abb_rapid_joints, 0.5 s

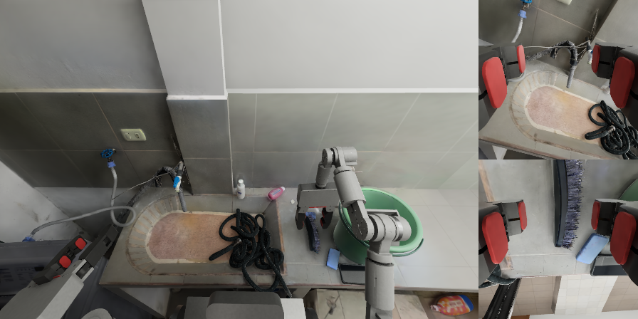R joints -139 -88 -82 31 -12 106 1, 484 -343 102, -11 -8 -99, 1 -100 8, 106. L joints 15 -70 -82 -107 -158 77 -20, 255 507 432, 93 2 -36, 13 -95 29, 106. Camera -46 2 1109, 70 3 -71, 2 -100 -2
T_ROB_R: MoveAbsJ [-139.2,-87.6,-81.6,30.8,-12.2,106.4,0.8], vmax, fine, tool0;
T_ROB_R: g_MoveTo 106.0;
T_ROB_L: MoveAbsJ [15.3,-70.3,-82.3,-107.3,-157.9,77.1,-20.5], vmax, fine, tool0;
T_ROB_L: g_MoveTo 106.0;

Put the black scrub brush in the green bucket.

T_ROB_R: MoveAbsJ [-139.0,-85.4,-79.3,43.2,-14.5,95.2,2.8], vmax, fine, tool0;
T_ROB_L: MoveAbsJ [15.4,-70.4,-82.5,-107.6,-158.0,76.9,-20.6], vmax, fine, tool0;
